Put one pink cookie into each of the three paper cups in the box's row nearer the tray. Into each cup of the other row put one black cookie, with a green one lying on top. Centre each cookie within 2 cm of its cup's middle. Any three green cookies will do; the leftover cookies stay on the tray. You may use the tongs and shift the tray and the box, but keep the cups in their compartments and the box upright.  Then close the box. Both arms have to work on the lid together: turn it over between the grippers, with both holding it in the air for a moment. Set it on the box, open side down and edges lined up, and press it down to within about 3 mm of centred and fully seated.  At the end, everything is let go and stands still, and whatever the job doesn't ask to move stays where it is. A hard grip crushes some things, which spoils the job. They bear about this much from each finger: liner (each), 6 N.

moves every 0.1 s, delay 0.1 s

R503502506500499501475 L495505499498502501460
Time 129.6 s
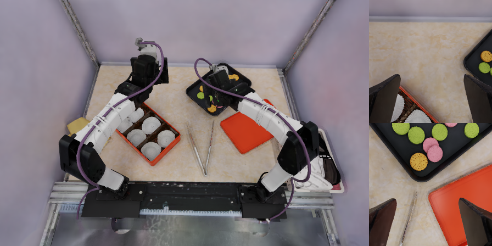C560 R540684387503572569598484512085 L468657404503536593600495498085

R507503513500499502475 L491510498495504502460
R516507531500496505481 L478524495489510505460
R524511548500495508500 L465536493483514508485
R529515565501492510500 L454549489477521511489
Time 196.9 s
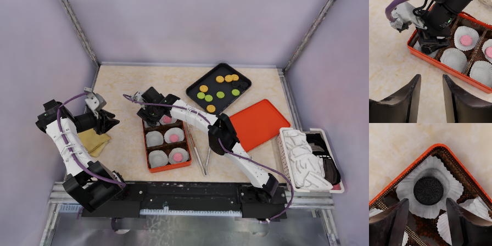C560 R459714379447580529549501587051 L434668353570538561566501425029

R553428539506505510500
R569453552504506507500
R578478556503507505500
R579489553503506504500
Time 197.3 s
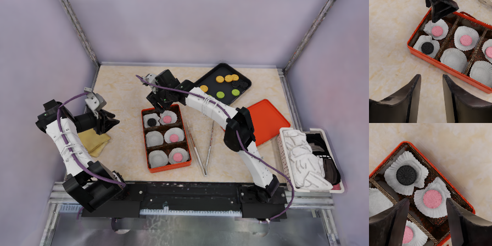C560 R474699389445576535554501584051 L434668353570538561566501425029

R575490547504504505500
R571484545506503507500
R569479545508502508500
R569478545508502508500
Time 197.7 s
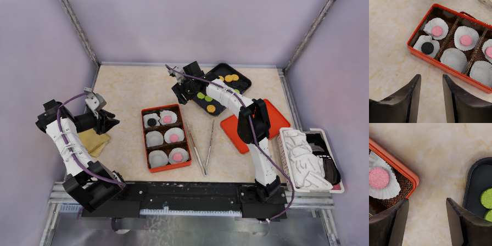C560 R501705404451578538563502578051 L434668353570538561566501425029

R570480546508502507500
R573484546508502506500
R574488543507502506500
R573492542506501505500
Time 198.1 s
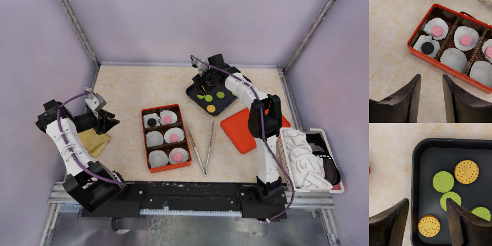C560 R528705420452575545570502572051 L434668353570538561566501425029

R571497543506501504500
R570500546505501504500
R568511542503501503500
R568519537500501503500
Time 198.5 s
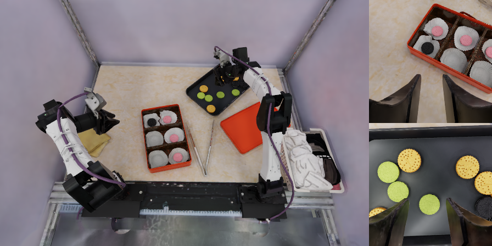C560 R549704434454572552574499567051 L434668353570538561566501425029

R561529530
R553533525499498503500
R535530514499496503500
R521524507499495503500
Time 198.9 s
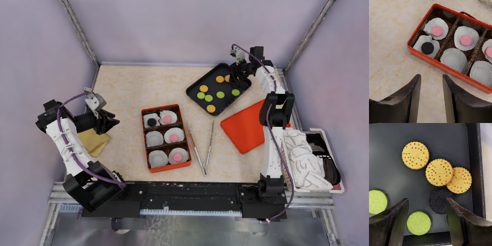C560 R572716446457572555578500563051 L434668353570538561566501425029

R508511502500495503500
R501500502502495503500
R500495501502496503500
R501494501502497503500
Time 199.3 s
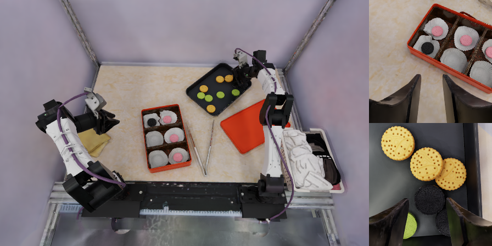C560 R574720447456572553577501564051 L434668353570538561566501425029

R500494501502497503500
R500496500501497503500
R500496500501497503500
R501496500501497503500
